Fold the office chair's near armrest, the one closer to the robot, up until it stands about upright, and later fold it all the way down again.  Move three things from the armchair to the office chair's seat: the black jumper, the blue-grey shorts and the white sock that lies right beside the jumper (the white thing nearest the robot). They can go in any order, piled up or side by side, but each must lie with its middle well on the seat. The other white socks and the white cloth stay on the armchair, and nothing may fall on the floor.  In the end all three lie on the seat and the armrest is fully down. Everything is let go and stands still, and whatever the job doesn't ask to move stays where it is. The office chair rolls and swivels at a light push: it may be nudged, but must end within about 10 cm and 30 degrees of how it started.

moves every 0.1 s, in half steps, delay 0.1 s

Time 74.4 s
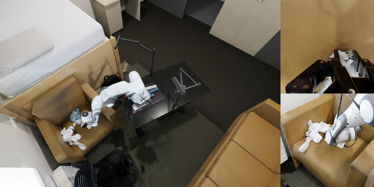C559 R323923375473596490458479412028e418785410

R482504519
R492504510
hold
R503500497
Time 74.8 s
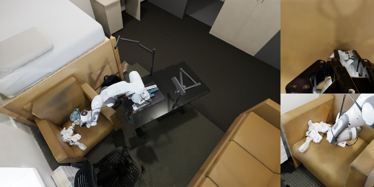C559 R321923377473596490458479412028e418787412

hold
hold
hold
R501500508499508498490
R501502517497518497490
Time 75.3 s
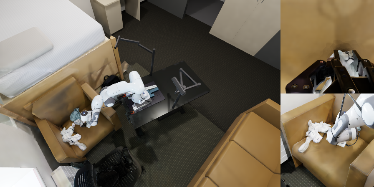C559 R321924377473596490457479412028e418787412

R504502523496524495490
R508502523496524495490
R514502522496524495490
R519502522495526498490
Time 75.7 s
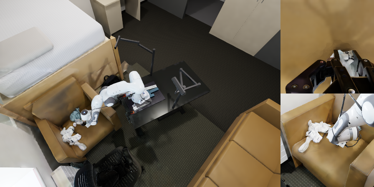C559 R322924381474596491442477421028e418785412

R522502521495526498490
R524500520497524497490
R523498518496524495490
R522498521495526494490
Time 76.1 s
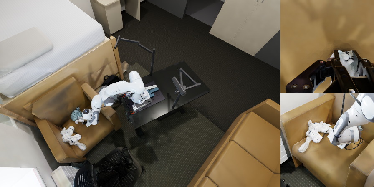C559 R326924385475596492429476434028e417781411

R524500520497526493490
R524500520497526493490
R525498517497528493490
R525498517497528493490
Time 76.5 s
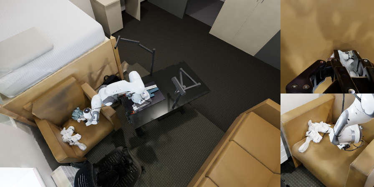C559 R331924388478597493416477451028e416777410

R523498518499524492490
R520500515499522492490
R510500508500512496490
R502500505
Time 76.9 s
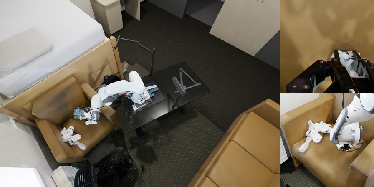C559 R335924391482598494408481465028e416774409

hold
hold
hold
hold
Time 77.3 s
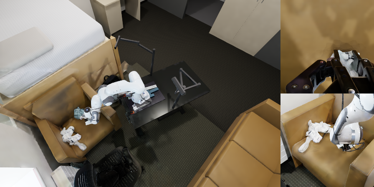C559 R335924391482598495408481466028e416773409

hold
hold
hold
hold
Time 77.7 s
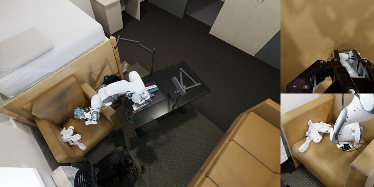C559 R335924391482598495408481466028e416773409

hold
hold
hold
hold
